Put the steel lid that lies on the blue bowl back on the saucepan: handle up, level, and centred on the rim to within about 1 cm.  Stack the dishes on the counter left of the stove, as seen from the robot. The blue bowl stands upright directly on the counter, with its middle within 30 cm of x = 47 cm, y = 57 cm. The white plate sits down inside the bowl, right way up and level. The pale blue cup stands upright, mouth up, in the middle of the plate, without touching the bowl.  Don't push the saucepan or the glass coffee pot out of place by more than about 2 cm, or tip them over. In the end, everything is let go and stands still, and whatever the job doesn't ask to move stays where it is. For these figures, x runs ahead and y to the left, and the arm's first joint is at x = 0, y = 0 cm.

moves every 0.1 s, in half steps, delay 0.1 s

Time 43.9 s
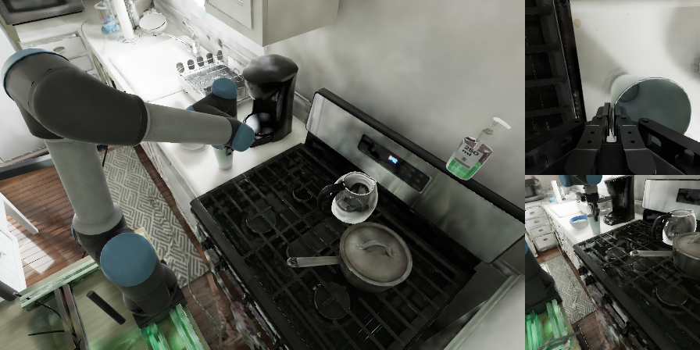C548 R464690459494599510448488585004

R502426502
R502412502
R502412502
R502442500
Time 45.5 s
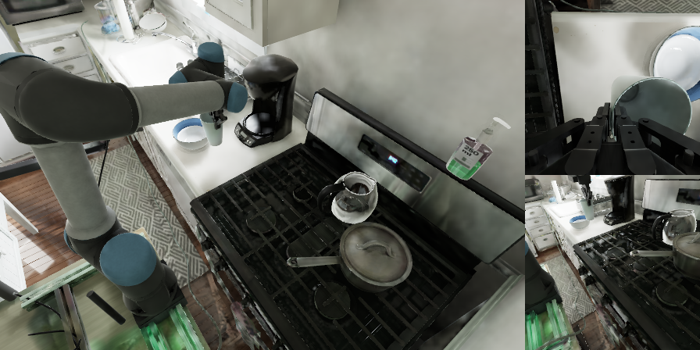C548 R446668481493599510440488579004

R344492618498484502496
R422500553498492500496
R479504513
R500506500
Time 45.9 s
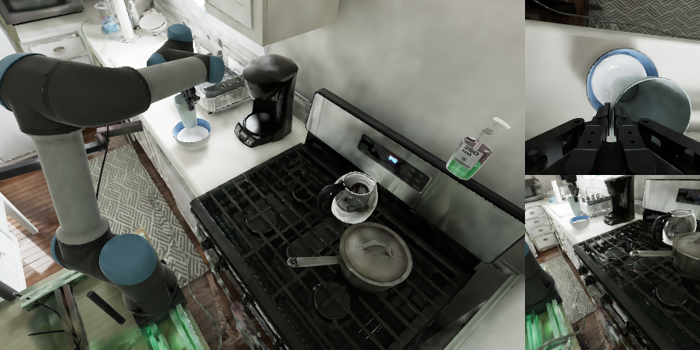C548 R427666496493599509434488575004

R498504500
R498504500
R498504500
R498504500
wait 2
R500546502
R502624504
R500654500
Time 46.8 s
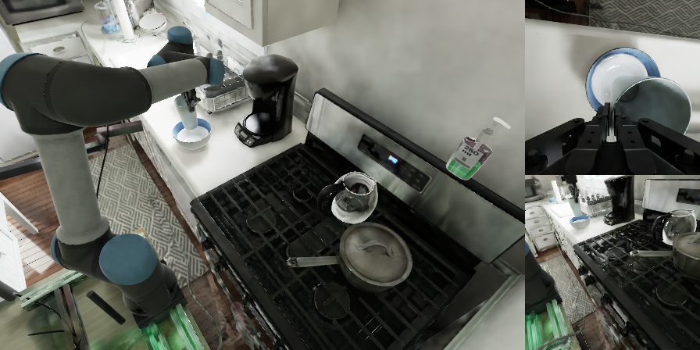C548 R427675497493599509434488575004

R498600496
R498530496
hold
hold
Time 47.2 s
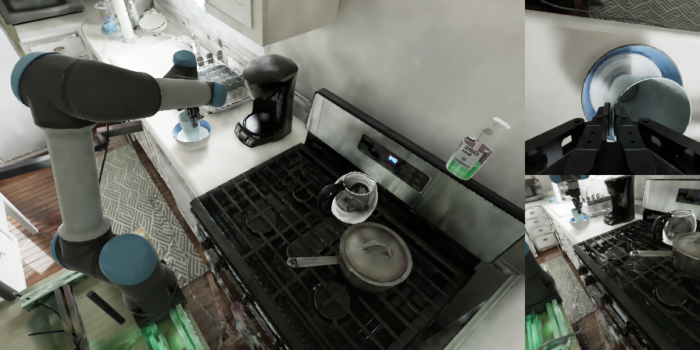C548 R426688497492599509435488575004

hold
R500502500
R500504500
R500506500
R500508500
R500508500
R500508500
R500508500
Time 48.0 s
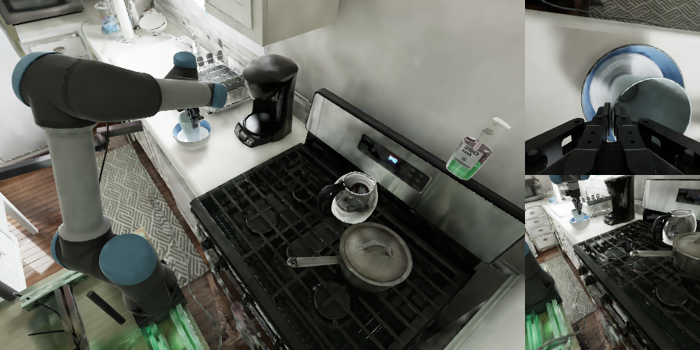C548 R426688497492599509435488575004

R500508500
R500508498
R500508500
R500508500
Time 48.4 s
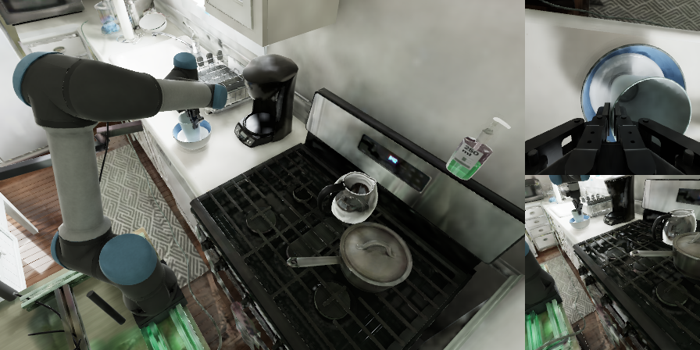C548 R426689496493599509435488575004

R500500500
R500500500
R500498500
hold
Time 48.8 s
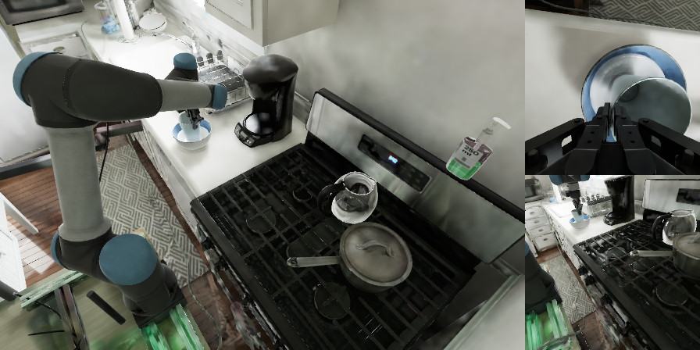C548 R426690496492599509435488575004

hold
R500500500500500500526
R500500500500500500526
R500498500500500500526
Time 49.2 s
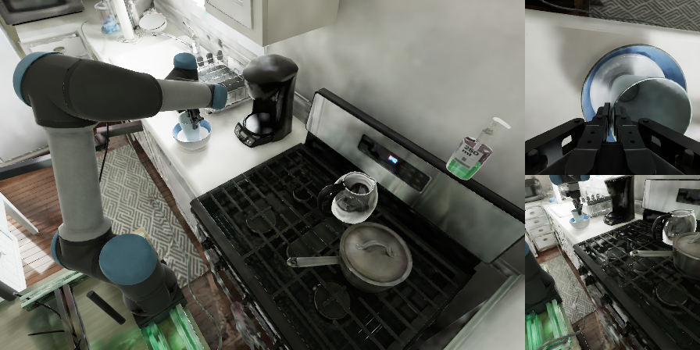C548 R426690496492599509435489575010

R500498500500500500515
R504468498
R506436496
R506398496
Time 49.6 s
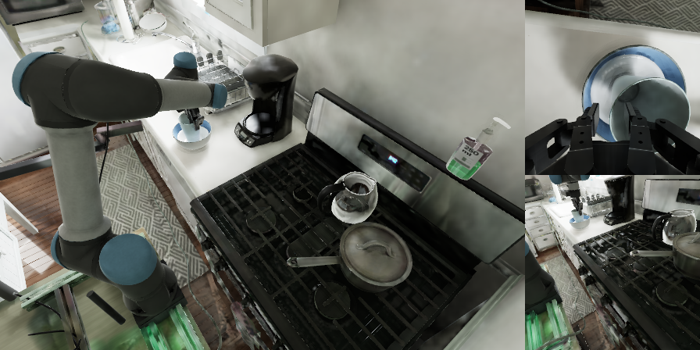C548 R426687496492599508435489575030

R504382500
R502416502
R502460502
R502494500
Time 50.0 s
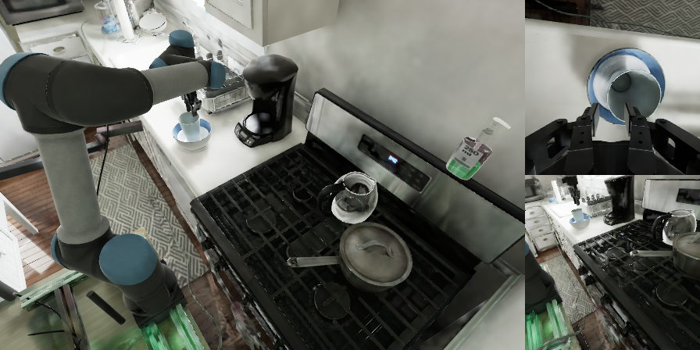C548 R427671496492599508434489575030

R502494500
R502496500
hold
hold
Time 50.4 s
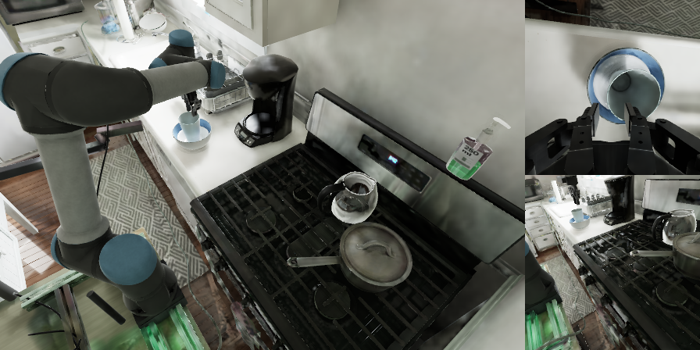C548 R427670496492599508434489575030

hold
hold
hold
hold
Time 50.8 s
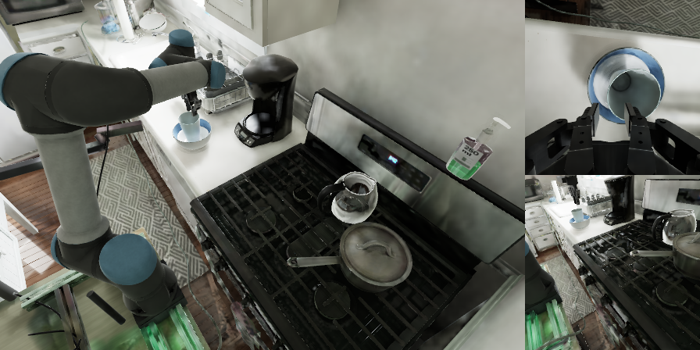C548 R427670496492599509435489575030

hold
hold
hold
hold
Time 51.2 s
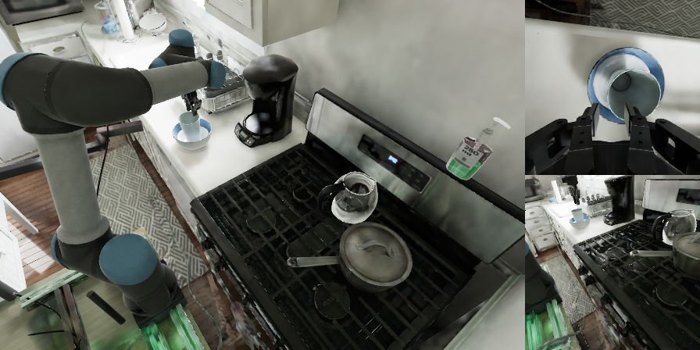C548 R427670496492599509435489575030

hold
hold
hold
hold
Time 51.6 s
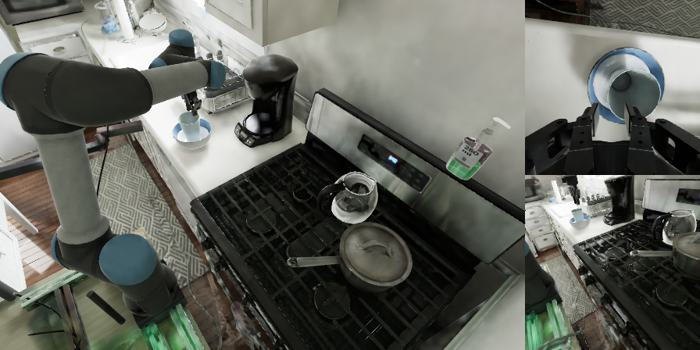C548 R427670496492599509435489575030

done
